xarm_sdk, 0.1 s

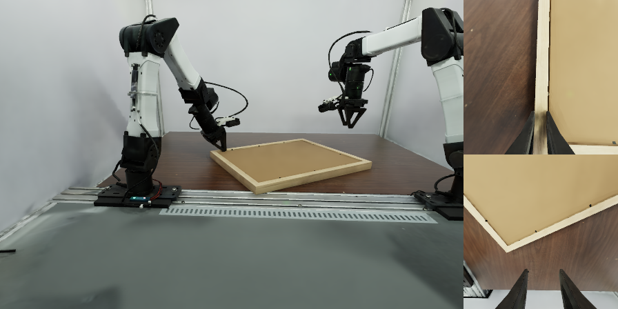R 337 -234 133, 0 0 -100, 100 4 0, 44. L 336 220 34, 24 -44 -87, -87 -49 1, 18. Camera -560 130 303, 95 6 -31, 6 -100 0
right.set_servo_cartesian([336.5, -234.1, 133.5, 179.8, -0.1, 92.2])
right.set_gripper_position(396)
left.set_servo_cartesian([335.9, 219.6, 34.2, 179.2, -30.0, -60.0])
left.set_gripper_position(160)

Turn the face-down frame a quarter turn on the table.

right.set_servo_cartesian([336.3, -234.3, 133.3, 179.8, -0.2, 92.1])
right.set_gripper_position(391)
left.set_servo_cartesian([332.9, 229.1, 41.2, 179.3, -29.9, -52.3])
left.set_gripper_position(43)
